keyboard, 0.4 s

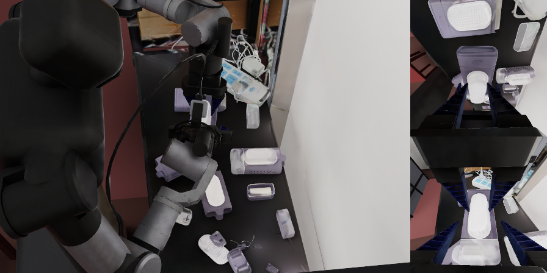R -7 1209 781, 9 57 82, 99 0 -11, 103. L -5 1188 812, -3 98 -21, 100 1 -10, 46. Camera 1325, 0 85 52, 100 0 0

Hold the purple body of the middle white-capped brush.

R> d1 f6 w6 L> x45
